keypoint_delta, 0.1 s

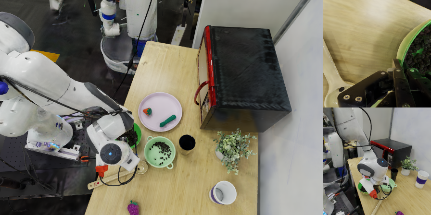R -169 998 282, -3 95 30, -6 -30 95, 4. Camera 1056, 0 89 46, 100 -1 0

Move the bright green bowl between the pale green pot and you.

R506500500500498504501501496
